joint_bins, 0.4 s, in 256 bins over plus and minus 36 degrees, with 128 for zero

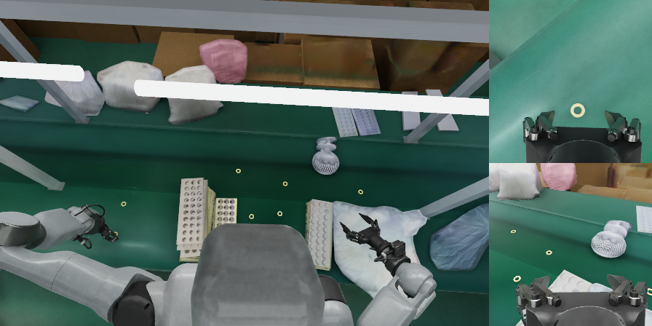R joints 83 -73 -86 116 5 -29 -80, 295 -447 223, 75 33 -57, 40 -91 -1, 89. L joints 115 24 -15 -87 111 -10 -21, 265 579 26, 0 1 -100, 65 76 1, 79. Camera 28 -21 1280, 43 0 -90, 1 -100 1

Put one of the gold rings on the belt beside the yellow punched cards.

128 128 128 128 128 128 128 255 140 126 118 132 129 129 129 91
